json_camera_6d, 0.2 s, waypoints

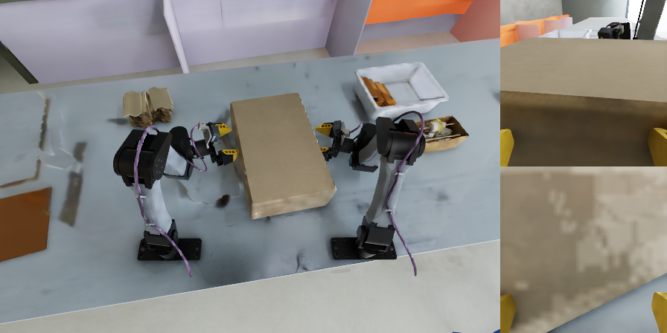R 253 -105 1000, -96 -23 18, 29 -82 49, 93. L -63 -91 914, 95 -26 17, 31 83 -47, 90. Camera 879, -1 -50 -87
{"right": {"position": [0.253, -0.105, 1.000], "rotation": [-0.034, -0.518, -0.855, 0.293, -0.823, 0.487], "gripper": 0.093}, "left": {"position": [-0.063, -0.091, 0.914], "rotation": [0.018, -0.498, -0.867, 0.308, 0.828, -0.469], "gripper": 0.090}}

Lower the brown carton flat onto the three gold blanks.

{"right": {"position": [0.228, -0.087, 1.003], "rotation": [-0.031, -0.547, -0.837, 0.216, -0.821, 0.529], "gripper": 0.093}, "left": {"position": [-0.050, -0.091, 0.917], "rotation": [0.009, -0.497, -0.868, 0.308, 0.827, -0.470], "gripper": 0.090}}
